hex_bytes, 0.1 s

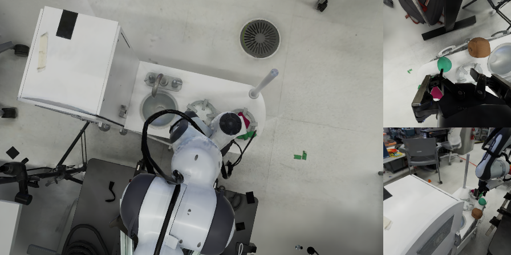R 86 1254 62, -9 99 -6, -86 -5 50, 81. Camera 1351, 0 100 8, 100 0 0

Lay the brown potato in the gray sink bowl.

83C8948148027F779311B
